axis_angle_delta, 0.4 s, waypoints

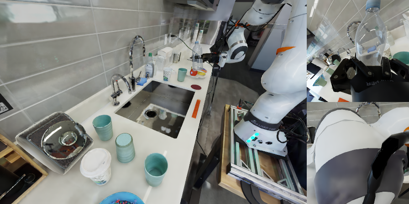R 426 -344 417, 88 47 -10, 33 -74 -58, 66. Camera 276 611 681, 35 -72 -60, -88 -48 5

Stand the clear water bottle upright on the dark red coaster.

position: -3.5 -2.0 -3.2; rotation: -0.75 -0.65 0.08 29.7; gripper: 2.9
